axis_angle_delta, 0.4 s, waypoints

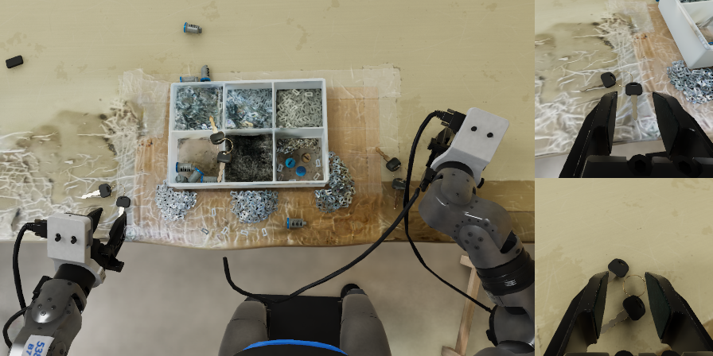R 357 -235 22, 72 -34 -61, -42 -91 2, 34. L 232 280 36, 82 -12 -57, -14 -99 1, 33. Camera 147 6 695, 21 6 -98, 2 -100 -6

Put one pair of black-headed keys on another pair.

right position: 0.4 0.4 1.1; rotation: 0.10 -0.95 0.31 2.0; gripper: 3.4
